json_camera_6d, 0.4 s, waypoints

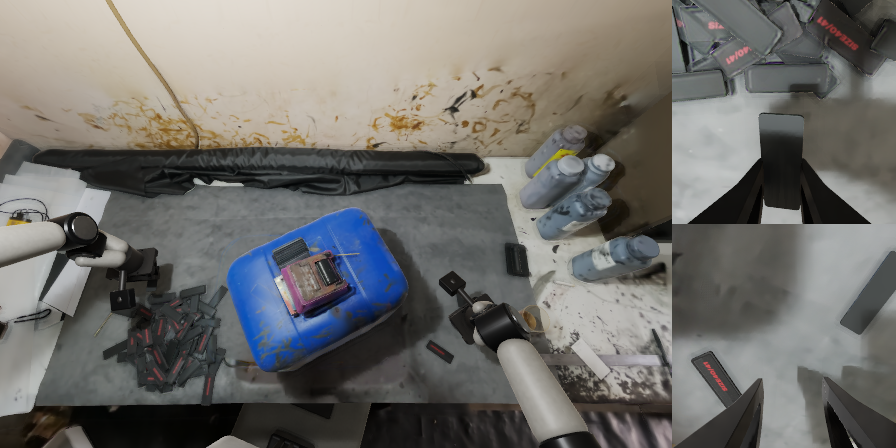R 303 233 720, -2 36 93, 85 -49 20, 38. L -475 134 770, 1 50 87, -99 12 -6, 21. Base. Camera 822, 0 -43 -90
{"right": {"position": [0.303, 0.233, 0.720], "rotation": [-0.530, -0.796, 0.293, 0.848, -0.490, 0.204], "gripper": 0.038}, "left": {"position": [-0.475, 0.134, 0.770], "rotation": [0.137, 0.860, -0.492, -0.991, 0.124, -0.058], "gripper": 0.021}, "base": [0.000, 0.000, 0.000]}

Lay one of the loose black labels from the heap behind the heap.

{"right": {"position": [0.284, 0.276, 0.708], "rotation": [-0.718, -0.639, 0.276, 0.696, -0.654, 0.296], "gripper": 0.038}, "left": {"position": [-0.458, 0.050, 0.816], "rotation": [0.042, 0.937, -0.347, -0.999, 0.035, -0.026], "gripper": 0.011}, "base": [0.000, 0.000, 0.000]}
